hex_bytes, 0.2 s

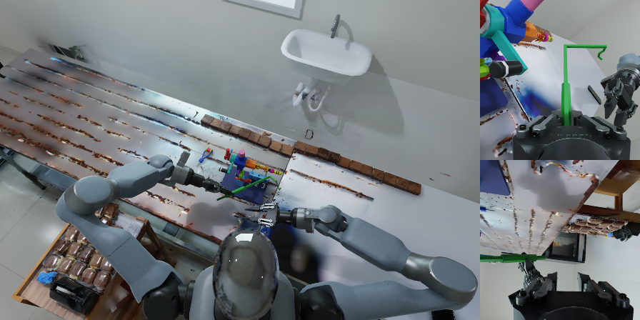R 43 1009 446, -93 31 21, -20 8 -98, 30. L -15 1036 546, 92 34 -20, 13 -74 -66, 15. Camera 1229, 1 83 56, 100 -2 0

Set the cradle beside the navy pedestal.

82B7B081B7A3730977B2F800800800800800800F90
